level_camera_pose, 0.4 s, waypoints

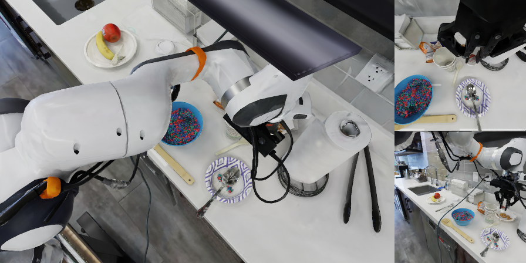R 174 700 339, -1 100 3, 66 2 -75, 26. Camera 876, 0 89 45, 100 0 0
R543675335499600503566502425026

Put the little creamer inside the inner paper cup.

R536675354500600500564500423000
